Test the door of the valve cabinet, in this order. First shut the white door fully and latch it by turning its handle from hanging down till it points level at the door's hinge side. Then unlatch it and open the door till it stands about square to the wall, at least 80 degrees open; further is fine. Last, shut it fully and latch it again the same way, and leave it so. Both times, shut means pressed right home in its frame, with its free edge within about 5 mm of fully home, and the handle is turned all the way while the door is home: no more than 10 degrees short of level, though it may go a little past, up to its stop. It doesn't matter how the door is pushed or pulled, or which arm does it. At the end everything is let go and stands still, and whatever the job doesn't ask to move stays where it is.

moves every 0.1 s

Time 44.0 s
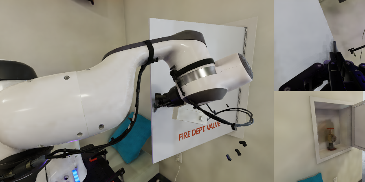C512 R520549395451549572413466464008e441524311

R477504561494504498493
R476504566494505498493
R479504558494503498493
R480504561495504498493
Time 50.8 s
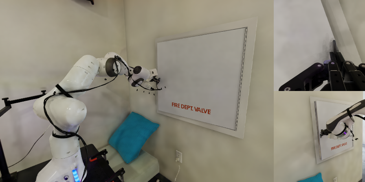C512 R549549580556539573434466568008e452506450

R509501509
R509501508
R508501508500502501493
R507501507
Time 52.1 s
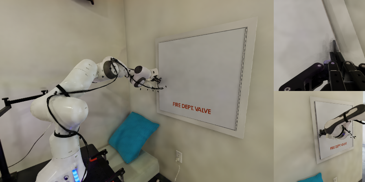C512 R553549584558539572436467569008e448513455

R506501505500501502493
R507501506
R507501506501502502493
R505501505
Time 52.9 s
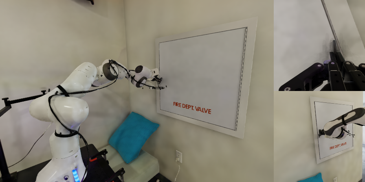C512 R555549586559540571437467571008e448517457

R503501501497500498493
R504502500493500495493
R505502499490500492493
R506502498485500488493
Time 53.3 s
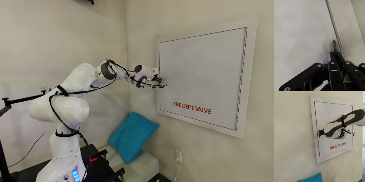C512 R556549585561541568436475573008e445518458

R507502497482500485493
R507502497480500483493
R508502497480500482493
R508501497479500481493
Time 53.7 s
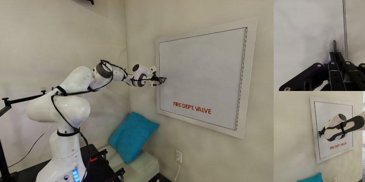C512 R557549584568543559434500575008e441521461

R508501497479499481493
R508500497479499481493
R509500498480499481493
R509499498480499482493
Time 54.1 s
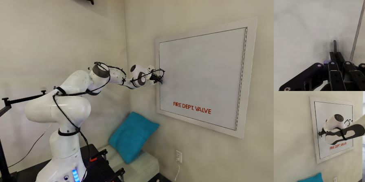C512 R558549583575541551436526573008e438525463

R509499498480499482493
R509499499480500482493
R509498499480500482493
R509498499480500482493
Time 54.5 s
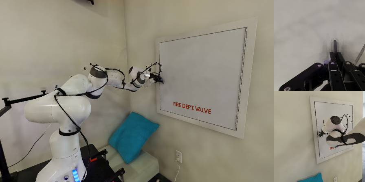C512 R559548581583536543444552564008e435529464

R509497500480499483493
R509497500480499483493
R508497500480499483493
R508496500479499483493
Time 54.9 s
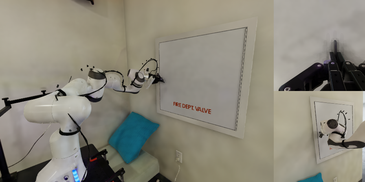C512 R561546580590527535458576550008e434534466

R507496500479498483493
R506496499478498483493
R505495499478498483493
R505495499477498483493
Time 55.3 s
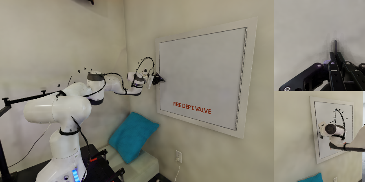C512 R561545579594517531472589535008e433538466

R504495499477499484493e504504499
R504495500477499484493e504502499
R503495500478499485493
R503496500482499487493
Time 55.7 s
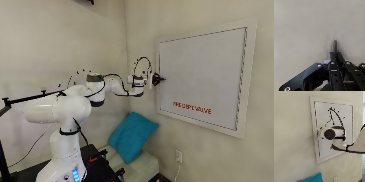C512 R562542578596504528493599511008e433542466

R502496501484499489493
R502498501487500492493
R502499501489500494493
R502500501492500498493
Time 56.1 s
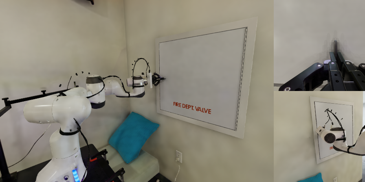C512 R562541578596496528505600499008e433544466

R502501501495500500493e504490499
R502502501497499502493e504488499
R502502501499499503493
R502503501501499505493
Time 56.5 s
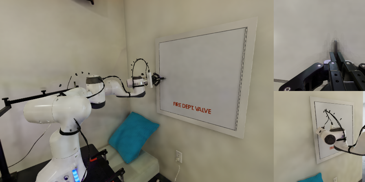C512 R562541578596493528509599495008e433545466

R502503501501499506493
R502503501501499506493
R502503501502499506493
R502503501502499506493
R502503501502499506493
R502503501502499506493
R502503501502499506493
R502503501502499506493
R502502500502499506493
R501500500502499506493
R500500499502499506540
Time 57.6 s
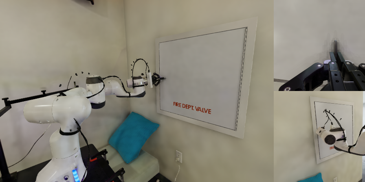C512 R562541578596493528509599494008e433545466

R499500499502499506540
R498500498502500506540
R499495496502500506540e494479500
R497491493502500505540e489477501
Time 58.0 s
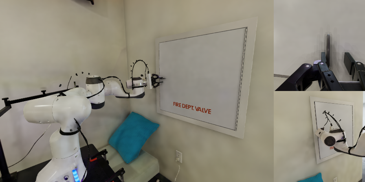C512 R560545580595494530508599493042e431545467

R496487489503501505540
R484484484503501505540
R473484481503501506531
R468487479503501506522
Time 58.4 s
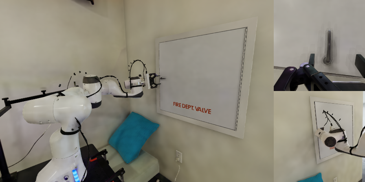C512 R554543579595494530509599493077e425544467

R475489479503502506513
R480492477503502506500
R486493477503502506500
R490493478503501505500e474473497
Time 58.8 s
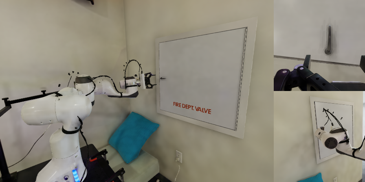C512 R545543577595494529509599494087e414543468

R492492480502501505500e478472497
R493493482502501506500
R495495483502501508500
R495497485502501508500
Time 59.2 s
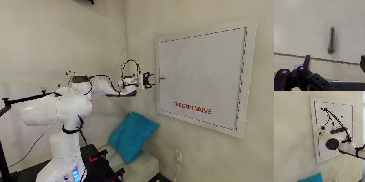C512 R542542575595492529511599494087e410542467

R495499485502501508500
R495500485502501508500
R497500486502500508500
R500500487502500508500
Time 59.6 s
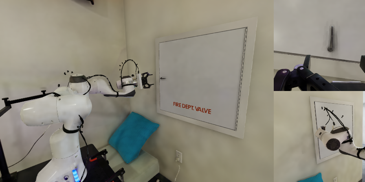C512 R539542574595492529510599494087e406541467

R503499488502500508500
R505499488502501508500
R505498489502501507500
R505498489502501507500
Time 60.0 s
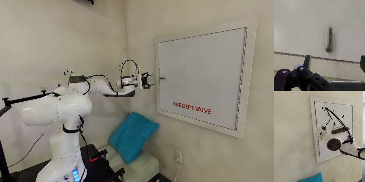C512 R539542574595492529510599494087e405541467

R503496491503500507500e499474498
R502493494503500506500e499476498
R500489496503500504500
R500488498503500503500
